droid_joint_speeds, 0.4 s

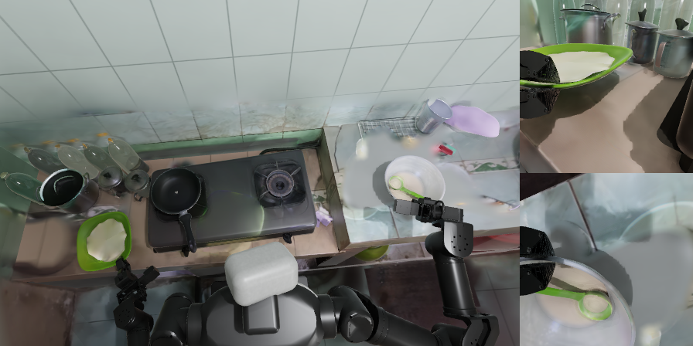R joints 56 -62 -67 -115 15 14 76, 347 -613 323, 39 -15 -91, 88 -22 41, 3. L joints 45 20 27 -103 -43 10 -1, 263 610 71, 75 46 -47, -35 -32 -88, 3. Camera 41 -1 1406, 41 -2 -91, -6 -100 0

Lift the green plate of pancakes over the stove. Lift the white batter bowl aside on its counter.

[0.00, 0.00, 0.00, 0.00, 0.00, 0.00, 0.00, 1.00, 0.00, 0.00, 0.00, 0.00, 0.00, 0.00, 0.00, 1.00]
